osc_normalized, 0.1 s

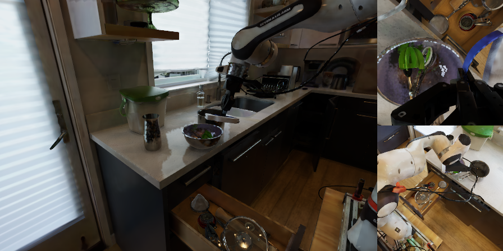R 557 -1 168, 11 28 -95, -69 71 13, 4. Camera 158 654 417, 63 -69 -36, -74 -67 0

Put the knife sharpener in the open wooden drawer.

[-0.045, 0.041, -0.052, 0.001, -0.002, -0.019, 1.00]
